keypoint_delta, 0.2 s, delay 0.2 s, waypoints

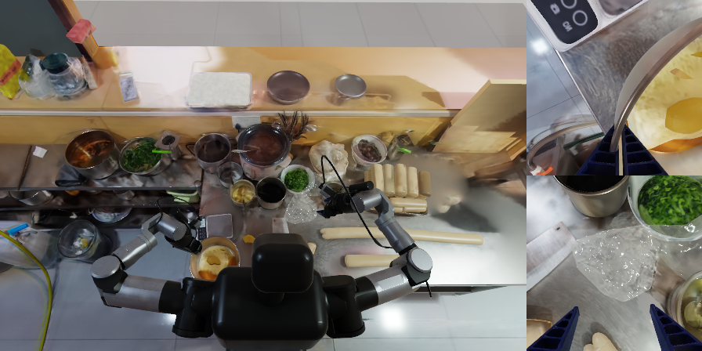R 296 1201 519, -47 83 30, 58 4 81, 69. L -275 1292 322, 24 97 -8, 91 -25 -33, 5. Camera 1372, 2 87 49, 100 -2 0

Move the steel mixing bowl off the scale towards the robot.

R500500500497500496502500504 L501522483527492490472507510
